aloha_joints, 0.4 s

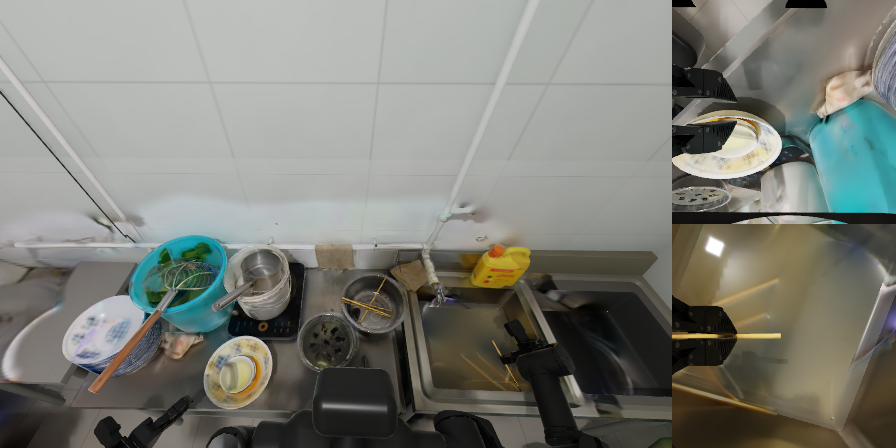R joints 15 -62 -15 -84 -10 50 55, 355 -646 -33, 23 2 -97, 36 -93 7, 5. L joints 78 18 79 -117 113 64 -9, 128 510 125, 68 -23 -70, 50 -54 67, 25. Camera -42 22 1163, 68 3 -73, 4 -100 0
[1.354, 0.310, 1.380, -2.040, 1.978, 1.123, -0.159, 0.23, 0.261, -1.074, -0.267, -1.467, -0.167, 0.881, 0.952, 0.04]

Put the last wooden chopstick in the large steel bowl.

[1.354, 0.310, 1.380, -2.040, 1.978, 1.123, -0.159, 0.24, 0.194, -1.184, -0.161, -1.703, -0.201, 0.902, 1.081, 0.00]
